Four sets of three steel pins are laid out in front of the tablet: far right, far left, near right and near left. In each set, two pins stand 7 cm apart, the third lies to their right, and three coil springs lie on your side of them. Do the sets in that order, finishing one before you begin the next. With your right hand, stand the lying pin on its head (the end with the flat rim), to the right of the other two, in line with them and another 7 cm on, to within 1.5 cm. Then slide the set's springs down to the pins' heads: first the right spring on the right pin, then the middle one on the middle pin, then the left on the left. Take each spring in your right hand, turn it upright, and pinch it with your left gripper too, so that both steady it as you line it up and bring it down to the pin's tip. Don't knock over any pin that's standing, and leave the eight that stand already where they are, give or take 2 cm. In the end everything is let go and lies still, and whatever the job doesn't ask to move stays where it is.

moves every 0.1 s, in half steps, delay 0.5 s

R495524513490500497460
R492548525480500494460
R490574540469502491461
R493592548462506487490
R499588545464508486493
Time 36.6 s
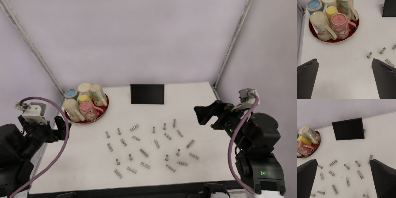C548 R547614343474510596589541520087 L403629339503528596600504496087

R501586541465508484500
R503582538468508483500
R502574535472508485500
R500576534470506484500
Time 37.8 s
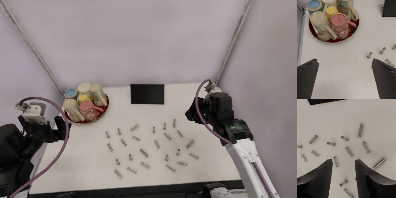C548 R541646359478555581593537501038 L403629339503528596600504496087

R492550541475502487500
R493554539472504488500
R493548539474504489500
R494554537472504488500
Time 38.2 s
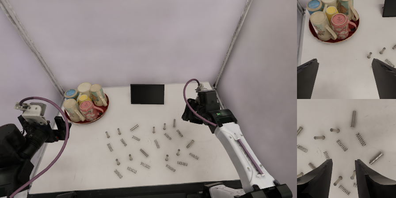C548 R540661365482572567595530493038 L403629339503528596600504496087

R495556536471504487500
R493550535474504489500
R493556535472504488500
R494560533469504486500
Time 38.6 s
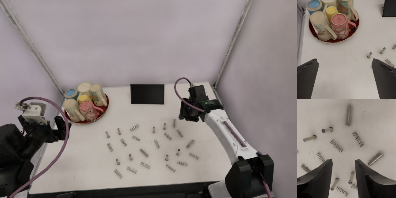C548 R538671370486581557597524490038 L403629339503528596600504496087

R495552531471504487500
R494552529471504487500
R497546519472504488500
R499536515476504490500
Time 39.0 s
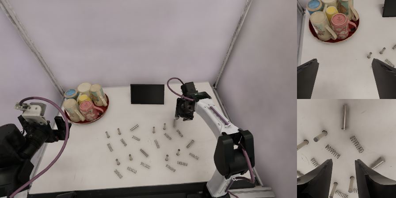C548 R536682377490590543598517486038 L403629339503528596600504496087

R501530512479504489500
R503518504482504491500
R503512499485504490500
R504508497487502491500
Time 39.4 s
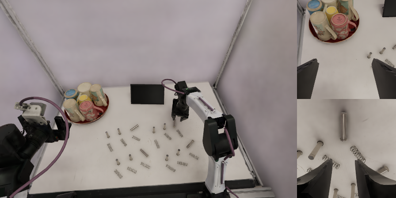C548 R534695384495596527598510483038 L403629339503528596600504496087

R503506499489502492500
R503508499489502492500
R504508500489502492500
R505508498489502492500
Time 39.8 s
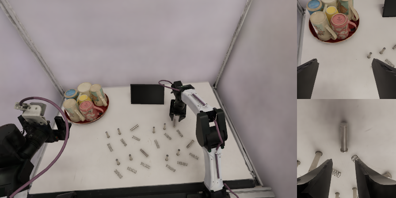C548 R533701387498598518598506482038 L403629339503528596600504496087

R504504497490502493500
R505500494492502494500
R505494491494502495500
R504492493497502494500
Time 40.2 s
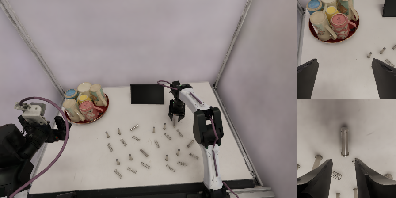C548 R533704388499599513598503481038 L403629339503528596600504496087

R505490494498502495500
R505490496
R505490494
R505490496
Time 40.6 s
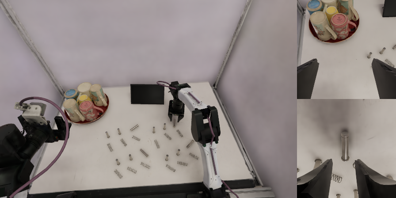C548 R533706389500600509598502481038 L403629339503528596600504496087

R504492497
R501496498
hold
hold
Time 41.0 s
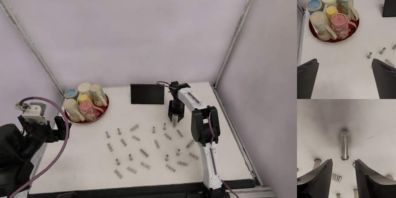C548 R533706389501600509598501481038 L403629339503528596600504496087

hold
hold
R499524502
R497548501500498500500
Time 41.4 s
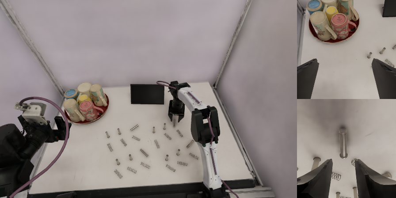C548 R533705388503600508598499480038 L403629339503528596600504496087

R497562501
R497568501
R497552505
R498536508
R498524508502498501493
R500520504502498501493
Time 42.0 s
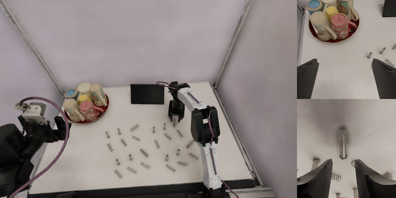C548 R533705388503600508598499480038 L403629339503528596600504496087

R499518502499498502495
R499518502
R500516500
R501512498
